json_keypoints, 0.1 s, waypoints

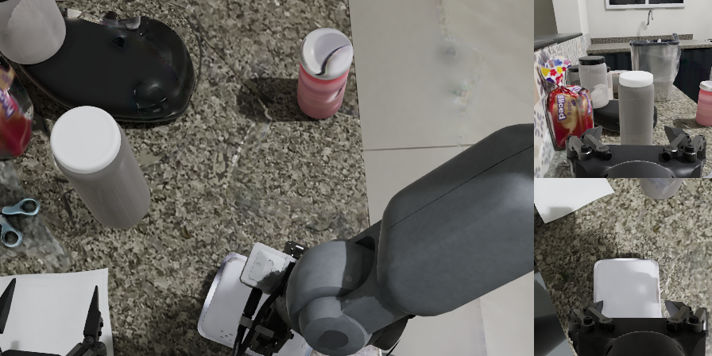R 296 -11 65, 16 21 -96, 91 -41 6, 89. L 295 217 210, 95 -14 -28, -14 -99 -1, 89. Camera 113 -1 1072, 32 -2 -95, -5 -100 0
{"right": {"points": [276.9, -36.2, 180.9, 246.7, 11.4, 61.8, 346.0, -33.1, 68.8]}, "left": {"points": [180.4, 233.5, 243.3, 286.7, 163.1, 209.4, 302.4, 271.4, 210.3]}}

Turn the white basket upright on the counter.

{"right": {"points": [269.0, -33.3, 177.3, 241.5, 12.3, 56.7, 341.2, -31.3, 67.0]}}
